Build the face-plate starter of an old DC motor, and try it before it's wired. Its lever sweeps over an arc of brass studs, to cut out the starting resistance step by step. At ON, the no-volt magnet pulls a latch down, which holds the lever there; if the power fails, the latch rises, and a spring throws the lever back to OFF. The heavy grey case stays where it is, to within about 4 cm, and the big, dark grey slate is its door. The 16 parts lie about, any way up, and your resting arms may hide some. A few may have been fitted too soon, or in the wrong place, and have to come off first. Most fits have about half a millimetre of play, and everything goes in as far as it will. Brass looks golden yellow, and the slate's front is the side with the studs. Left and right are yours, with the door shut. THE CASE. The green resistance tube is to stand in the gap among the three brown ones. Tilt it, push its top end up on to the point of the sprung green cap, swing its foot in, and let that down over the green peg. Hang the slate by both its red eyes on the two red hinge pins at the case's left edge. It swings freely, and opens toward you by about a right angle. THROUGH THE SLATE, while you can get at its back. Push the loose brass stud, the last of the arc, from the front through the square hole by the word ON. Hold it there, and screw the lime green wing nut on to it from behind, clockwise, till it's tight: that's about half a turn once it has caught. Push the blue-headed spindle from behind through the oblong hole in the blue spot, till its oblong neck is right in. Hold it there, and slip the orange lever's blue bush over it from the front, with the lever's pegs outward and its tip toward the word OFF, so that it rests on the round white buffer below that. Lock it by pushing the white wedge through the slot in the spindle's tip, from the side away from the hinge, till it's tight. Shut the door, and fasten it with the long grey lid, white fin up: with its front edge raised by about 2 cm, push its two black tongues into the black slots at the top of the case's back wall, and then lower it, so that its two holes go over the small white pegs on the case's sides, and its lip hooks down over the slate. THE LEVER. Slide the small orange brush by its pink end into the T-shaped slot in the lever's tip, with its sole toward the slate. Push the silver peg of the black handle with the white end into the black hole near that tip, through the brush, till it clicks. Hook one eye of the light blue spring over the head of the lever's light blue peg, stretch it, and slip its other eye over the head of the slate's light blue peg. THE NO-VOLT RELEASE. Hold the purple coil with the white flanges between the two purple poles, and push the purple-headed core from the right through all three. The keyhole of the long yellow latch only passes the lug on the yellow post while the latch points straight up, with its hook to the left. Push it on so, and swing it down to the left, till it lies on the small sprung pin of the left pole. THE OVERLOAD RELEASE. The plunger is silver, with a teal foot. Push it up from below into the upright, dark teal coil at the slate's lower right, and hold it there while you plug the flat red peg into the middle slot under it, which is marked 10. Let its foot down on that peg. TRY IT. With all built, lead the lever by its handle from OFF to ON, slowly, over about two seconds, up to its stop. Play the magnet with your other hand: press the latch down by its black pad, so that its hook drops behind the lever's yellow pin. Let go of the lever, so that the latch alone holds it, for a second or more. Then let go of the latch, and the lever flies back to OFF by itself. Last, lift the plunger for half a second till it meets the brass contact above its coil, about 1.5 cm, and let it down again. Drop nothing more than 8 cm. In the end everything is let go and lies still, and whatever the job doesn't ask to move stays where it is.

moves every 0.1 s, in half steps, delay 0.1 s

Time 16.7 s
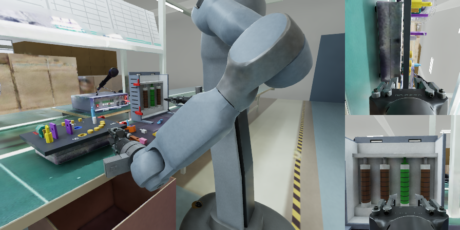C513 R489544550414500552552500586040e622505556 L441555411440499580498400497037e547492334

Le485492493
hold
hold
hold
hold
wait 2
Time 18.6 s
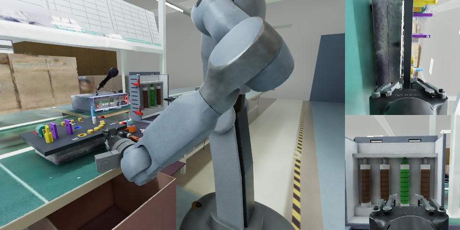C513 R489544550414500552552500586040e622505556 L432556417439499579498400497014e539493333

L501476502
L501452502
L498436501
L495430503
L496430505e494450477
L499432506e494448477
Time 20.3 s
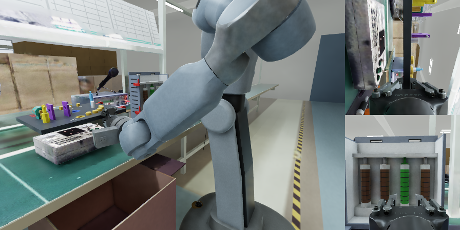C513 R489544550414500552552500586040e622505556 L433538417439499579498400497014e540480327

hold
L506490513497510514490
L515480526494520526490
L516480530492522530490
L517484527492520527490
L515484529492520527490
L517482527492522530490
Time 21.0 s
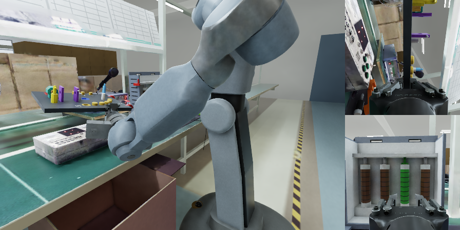C513 R489544550414500552552500586040e622505556 L437532424455491589522402501014e533481328

L515482529492522530490
L515482529492520530490
L518482529493520529490
L518482529493522529490
L516482530492522530490
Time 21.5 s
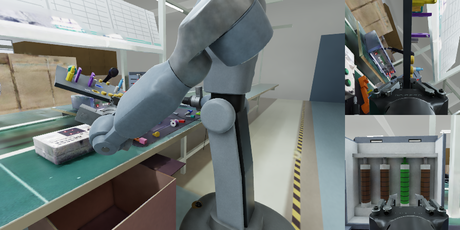C513 R489544550414500552552500586040e622505556 L442526433478488597549413500014e524481328

L515480529492522530490
L515480529493522529490
L515482529493520529490
L516482530492520530490
L519480531492522530490
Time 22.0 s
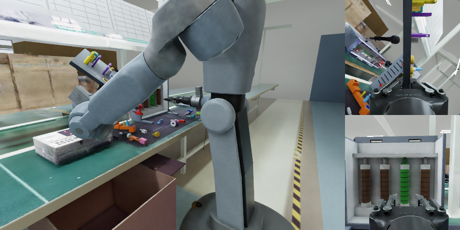C513 R489544550414500552552500586040e622505556 L447521440501492600570429494014e513479329

L517474532494522531490
L516476530494522531490e464490508
L516478530492522530490
L514476531493520532490
L515474533494522531490
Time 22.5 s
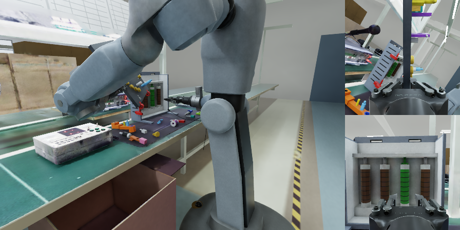C513 R489544550414500552552500586040e622505556 L452516448522503597585451482014e503475331

L517476532493522529490
L517478532492522530490
L516478530493522532490
L514476531494520531490
L517480532493520529490
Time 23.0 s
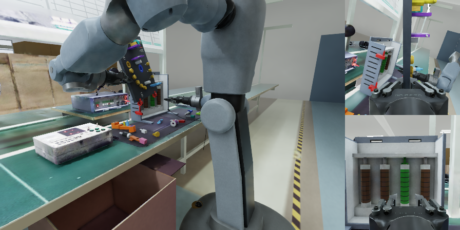C513 R489544550414500552552500586040e622505556 L457510456539518590590475466014e492466334

L517480532493522529490e452440518
L514478531493522532490e452432521
L514480531493520532490
L517480532493520529490
L516480530492522530490
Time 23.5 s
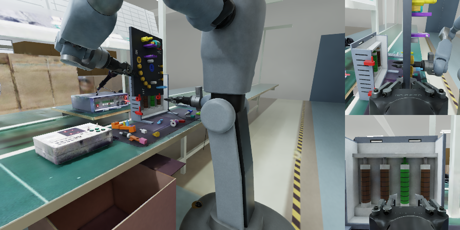C513 R489544550414500552552500586040e622505556 L461505464549536579586496448014e480451339

L514478531493522532490
L513476533494520531490
L514478531494520531490
L514478531494522531490
L515476533494522531490
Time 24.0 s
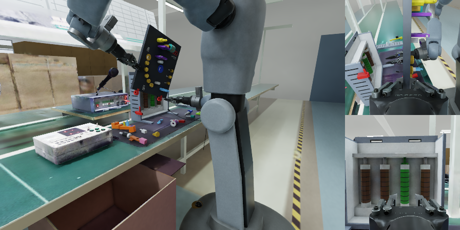C513 R489544550414500552552500586040e622505556 L465499471551556565571515431014e472433348

L513480533494520531490
L512480531494520531490
L512482531494522531490
L510484529494522531490
L511488526494522531490
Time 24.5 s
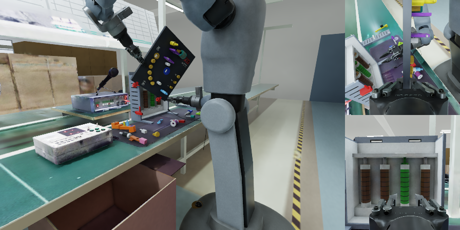C513 R489544550414500552552500586040e622505556 L469495478545573550549527417014e469417360

L510490525496522529490
L510494525495524528490e494464541
L509496523495524528490
L509500520495524528490
L509502520497524527490
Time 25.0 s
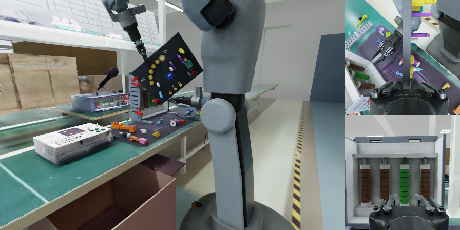C513 R489544550414500552552500586040e622505556 L472494483534587536521531407014e468405371

L506504520497524527490
L508506519497526527490
L508506519497526527490
L508506519497526527490
L507506517497526527490
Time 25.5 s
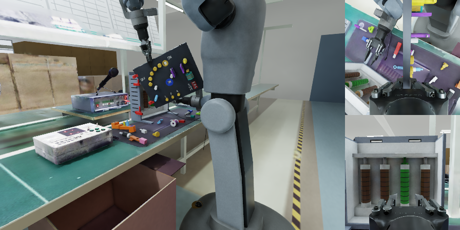C513 R489544550414500552552500586040e622505556 L475495487518595525490527404014e469396382

L510506518497526527490
L510506518497524527490
L508506519497524527490
L508506519497526527490
L508506519497526527490
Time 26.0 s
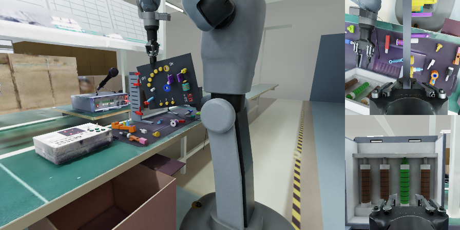C513 R489544550414500552552500586040e622505556 L477498490499598518462516409014e473388394

L508506519497526527490
L508506519497524527490
L498510521496518519490e503492539
L488510521498512511490e493504529
L487508516501504504490
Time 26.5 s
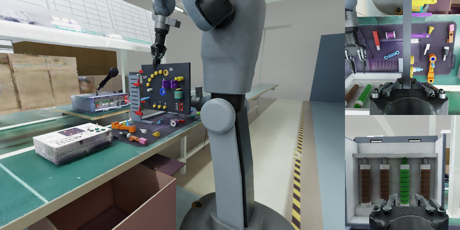C513 R489544550414500552552500586040e622505556 L478500494481597516441502419014e477383405

L487504516
L484504516
L483504514
L485506513
L486504512
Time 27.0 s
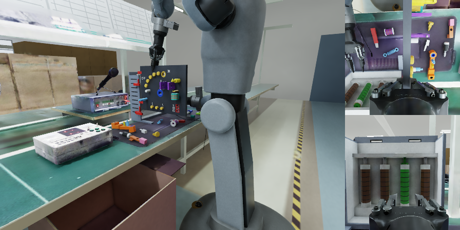C513 R489544550414500552552500586040e622505556 L475501497480597516440501420014e475384407

L486504512
L486504512
L490504510
L492502506
L493500505
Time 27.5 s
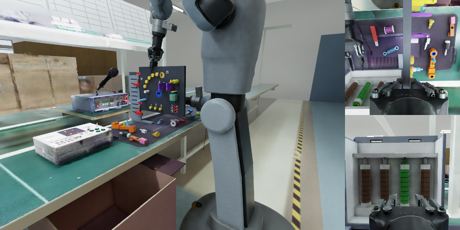C513 R489544550414500552552500586040e622505556 L473502498480597516440501420014e474384409

L495500506
L495500506
L495500506
L497500502
hold
hold
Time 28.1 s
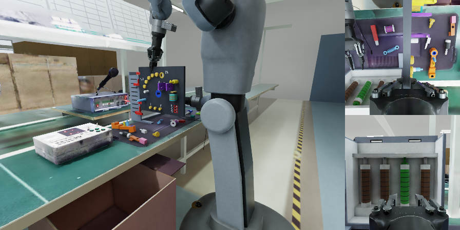C513 R489544550414500552552500586040e622505556 L473502498480597516441501420014e474385409

L498504501
L497510499
L500514500497498499490
L502514499
L502514499
L499514498
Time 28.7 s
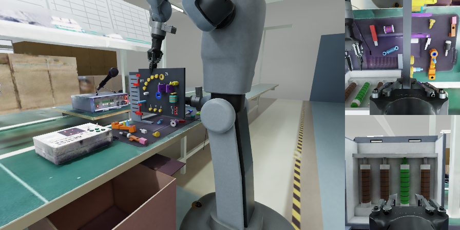C513 R489544550414500552552500586040e622505556 L473505499480597515441501419014e474385411

L502516499
L503514498
L503510498
L502510499
L502512499
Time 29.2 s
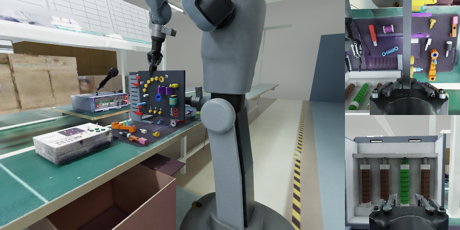C513 R489544550414500552552500586040e622505556 L473508498480597515441500419014e473386412

L500512500
L500506500
hold
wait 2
L499508498500504500490
L498514497
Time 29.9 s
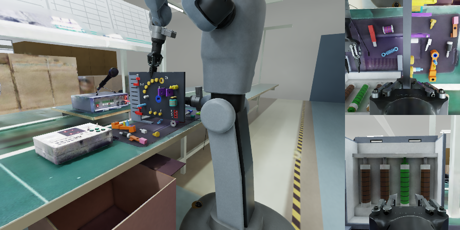C513 R489544550414500552552500586040e622505556 L473509498480597515441500419014e472387413

L498516497500504500490
L498512497501504502490
L498508497500504500490
L498508497500504500490
L499510498
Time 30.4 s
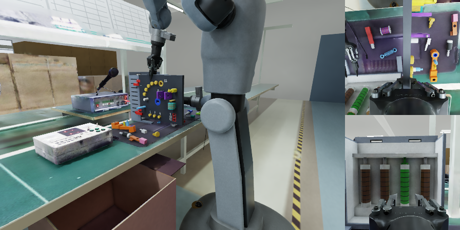C513 R489544550414500552552500586040e622505556 L472513497480597516438500422014e471388413

L499510498500504500490
L499506498
hold
hold
hold
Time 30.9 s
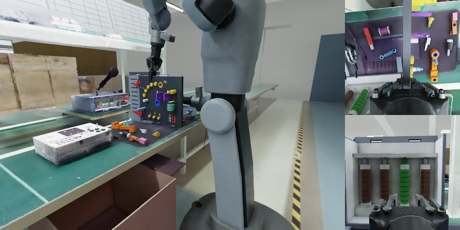C513 R489544550414500552552500586040e622504556 L472514497480597516436500423014e470388413

R504504499504494485500 L500502500500500500516
R510506500507488471500 L500502500500500500516
R514498503509486467500 L507474493500500500513
R512498499509486467500 L514444488500500500505
R512498499507486468500 L511438480502494496500
R513498501507484468500 L508450470503488491500
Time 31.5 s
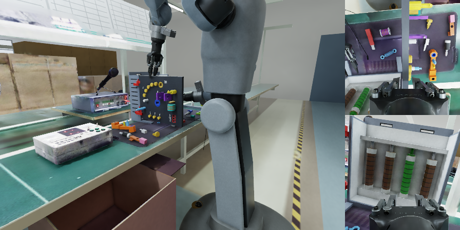C513 R492546550412521543540482590040e626493562 L473508495481597516437501422028e472387408

R513498501507484468505 L504468456502480482500
R513496501509486467505 L498482448503474476500
R510494500510486469505 L495488443503470476500
R509494503508486470500e513466508 L497486443503470476500
R511496505507486468500e509472506 L499486445503472476500e495542411
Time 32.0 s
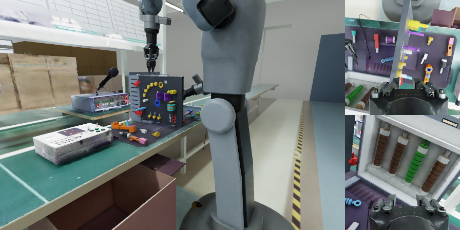C513 R496548550418546534518465592045e630480567 L473501484496599516457513411029e472390389

R511496505509486467500 L497486443503472476500e496548410
R511496505510486469500 L500486444505470475500
R511496505508486470500 L499484445505470475500
R511496505510486469505 L499486445505472475500
R509496506510486469505 L497486446506470477500
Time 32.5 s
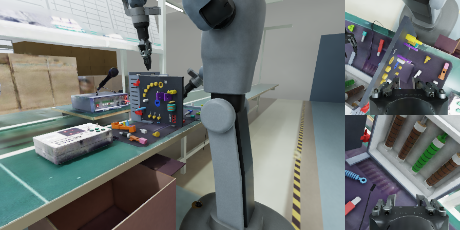C513 R500550551432568528494456590047e628473570 L473498469513597521486523404029e473403367

R508498502507486468500 L497484446503470476505
R512496511511484463500e367332560 L500484447503472476505
R516496523516482460500e350314543 L495482450506470477500
R521494534520482455500e344304520 L498482451506470474500e531584432
R525492543523484455500e346310495 L498482451505470475500e531596440
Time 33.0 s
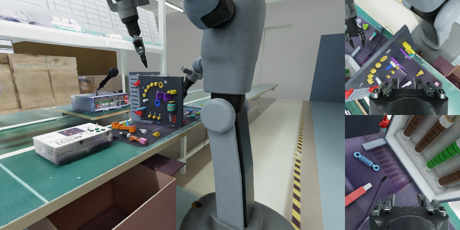C513 R503553546449583522470459586050e606451579 L472495455528591530518525405033e478421347

R516488540520484462500e365338469 L495482447506470477500
R514494524513484467505 L495484455509472477500
R517500517512486468505 L496484459509470477500
R523506516511486466505e389408433 L487492460508464480500e593396477
R527506518511486466500e392418424 L484504470508466483500e576408491
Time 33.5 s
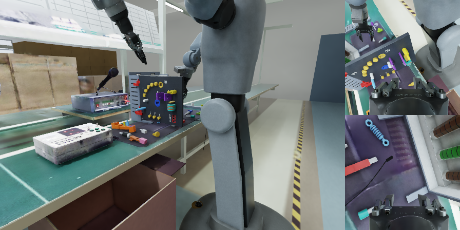C513 R509553551477593527444465575054e573417572 L472492443537582543548523415033e491430335

R538508523513486467500 L489520484506468484500
R548514520512486468500 L488528496507466485500
R559520518508488470500e430474441 L492534510508470490500
R562520520509490474500e438482445 L494536519508474494500
R559516518507490478500 L498532518507478495500
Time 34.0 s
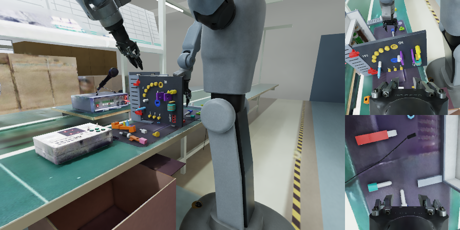C513 R522557554501594534427478564056e551405556 L467498442530575559574521436033e503417334

R562518513506490477505 L496532519507478495505
R569522516507492475505e443506456 L494534523507476495505
R565524513506492477500e439508450 L498534521507478495500
R565520516506490477500 L498534521508478494500
R566522515506490477500 L496538522508476494500
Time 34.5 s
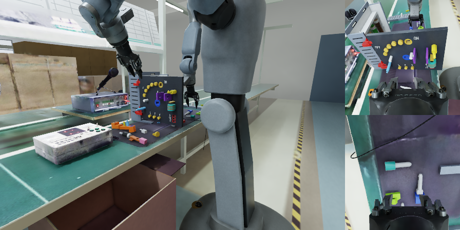C513 R538562558517590540418491557060e539406546 L464507447518570569586523455037e505415334

R565522513506492477500 L499538523507478495500
R536512507504496488500e473518482 L506544523508474494500
R509504503e484502484 L507554524510468493500
L521564517512466492500
L530566511512466492500e475502510
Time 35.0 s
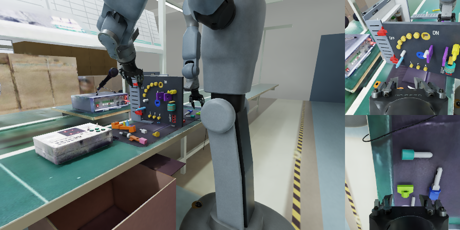C513 R548565560526586544415499552060e532411542 L461519452499564577596523482038e502417334

L541564503510468490500e469506512
L548562499510470490500
L539544500507480493500
L539544500507480493500
L535550498508472494500
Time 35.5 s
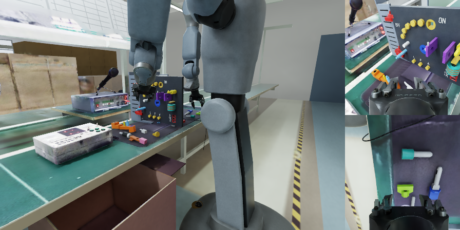C513 R548565560526586544415499553060e532411542 L468534452480558579598519510038e495421336

L539546497506480491500
L537544497507480493505
L533554495508472494505
L535548495506478491500
L531546496507478493500
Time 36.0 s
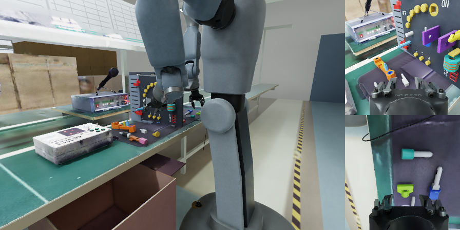C513 R548565560526586544415499553060e532411542 L476547451465554577593513533041e485437337

L532556493509472496500
L534550493505478494500
L530548491505480494500
L525546495507476495500
L532552493505478494500
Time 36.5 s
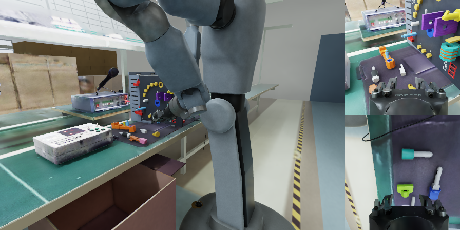C513 R548565560526586544415499553060e532411542 L482558450450550571584508554042e479460341

L518528498505490497500
L514524495502492496500e513538501
L511524498503488498500
L514524500503488498500
L509520499502492499500
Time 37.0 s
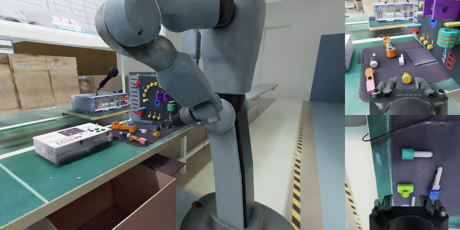C513 R548565560526586544415499553060e532411542 L487566448443549566577503564042e481475343

L506514498502494499500
L504512499502494499500
L506510501502494499500
L506508501503494498500
L506510501503494498500
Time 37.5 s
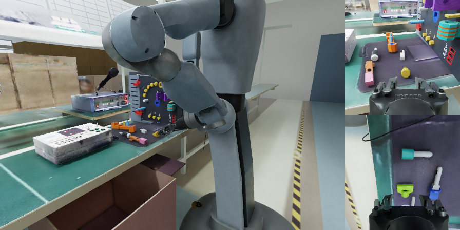C513 R548565560526586544415499553060e532411542 L489569448440549563573502569042e483482345

L503510501e520516494
L501504502e516508491
hold
hold
hold
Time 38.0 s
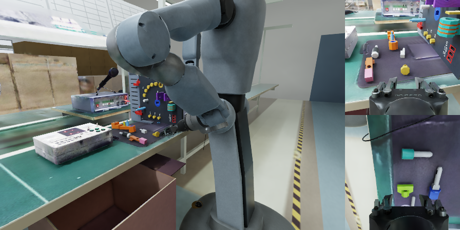C513 R548565560526586544415499553060e532411542 L489571448439549562571501570042e485485344

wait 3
R502524503 L481502518
R503550508500498500500 L462506536501500502500
R507552510 L458504541
R506540513 L467512530
R504520509500500500460 L481508515501500502460
R502506503500500500460 L492500506501500502460e508504497
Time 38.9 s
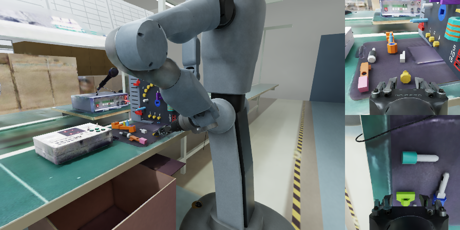C513 R549574562525586544414499552055e529419545 L482573454438548562571501570036e484486346

R498502501500500500460 L501500502500500500470e508502494
R500502500500500500460 L502500499500500500478
R500502500500500500460 L501500502500500500478
R500502500500500500460 L501500502500500500478
R500478500 L500478500
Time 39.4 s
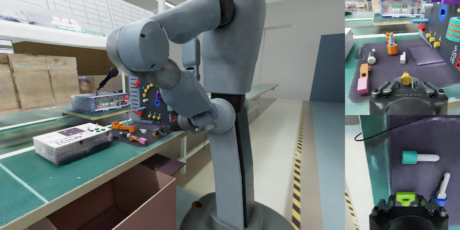C513 R549575562525586544414499552041e530419545 L482573455438548562571501570024e484486346

R500456500 L500454500
R500444500 L501442502
R501444497 L502442503
R501466497 L499464503
R499490498 L499486503
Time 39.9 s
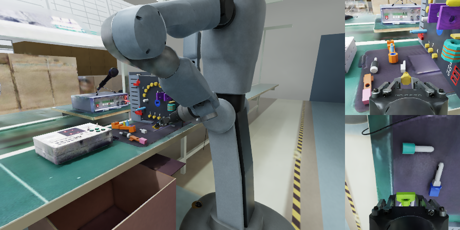C513 R549564563525586544414499552041e534409543 L482563455438548562571501570024e483481344

hold
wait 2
R507492495488504511490
R513486494476508521490
R524478500474510523490
R522478497474510523490
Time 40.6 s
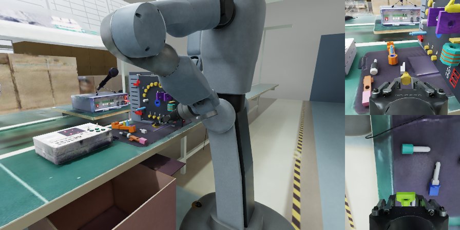C513 R550562561517593533416496554041e544403548 L482562455438548562571501570024e483480344

R518482495474510523490e620464551
R515486494473508521490e627476554
R513494491472508519490
R509498492472506519490
R505504494472504519490e608514540
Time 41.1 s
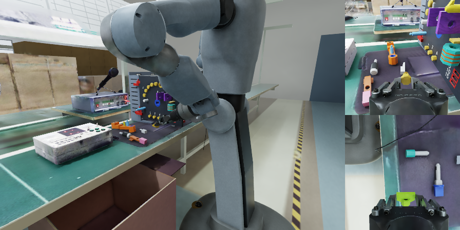C513 R553560558499600507420495560041e572396559 L482562455438548562571501570024e483480344

R504508495471504518490e616528544
R498512494468504517490
R496512498469502519490
R497512502472502519490e589554531
R500514500471504518490e598564530
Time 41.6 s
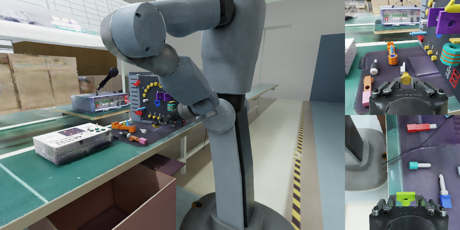C513 R553562554482596477421500561041e595404568 L482562455438548562571501570024e483480344

R492508503473506521490
R493506507476506521490
R497506507474508523490e583570511
R497506509474508523490e595582505
R492502513475510524490
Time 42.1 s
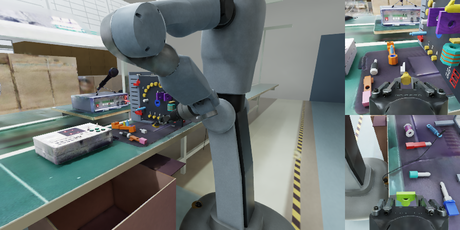C513 R552563551463581454423502564041e616421573 L482562455438548562571501570024e483480344

R490498517478510525490
R493500515478512525490e582590485
R493500515478512525490e574592483
R493502515478512525490
R496508515480510521490
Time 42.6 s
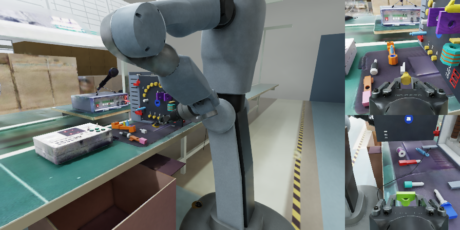C513 R549561553442557443429499571041e633441571 L482562455438548562571501570024e483480344

R505528507488506508490e515560494
R507532507495506503490
R505528504
R501520502
R501516502
